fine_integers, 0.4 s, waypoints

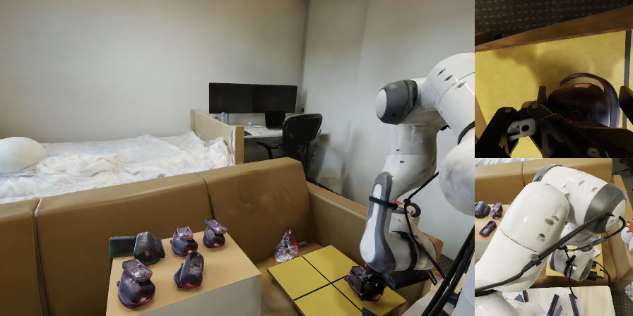R 288 -262 100, 6 -1 -100, 27 96 1, 73. Camera 1 467 776, 81 -52 -28, -54 -84 0
28780,-26151,9999,4198,30508,-26,7262

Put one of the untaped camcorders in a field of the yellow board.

28754,-26663,8238,3953,30434,-100,3213
